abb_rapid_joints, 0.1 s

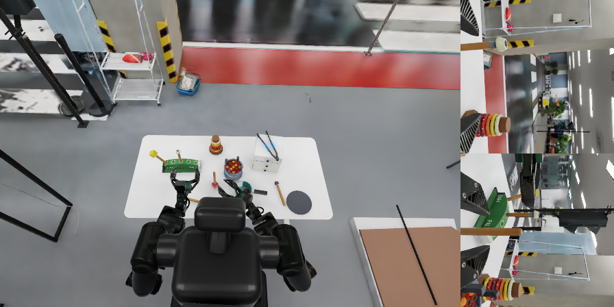R joints 9 -22 26 -101 -13 -13 16, 433 6 136, 71 71 0, 71 -71 0, 43. L joints 14 14 -11 -115 8 5 16, 520 202 180, 100 0 -4, 0 -100 -3, 96. Camera -169 -22 1339, 55 -1 -83, 1 -100 2
T_ROB_R: MoveAbsJ [8.9,-22.2,26.1,-100.6,-12.8,-12.5,15.9], vmax, fine, tool0;
T_ROB_R: g_MoveTo 42.7;
T_ROB_L: MoveAbsJ [14.4,14.4,-11.4,-115.2,8.0,5.1,16.3], vmax, fine, tool0;
T_ROB_L: g_MoveTo 96.4;

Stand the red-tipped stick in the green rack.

T_ROB_R: MoveAbsJ [7.5,-21.6,26.6,-99.5,-12.8,-12.1,16.3], vmax, fine, tool0;
T_ROB_R: g_MoveTo 42.0;
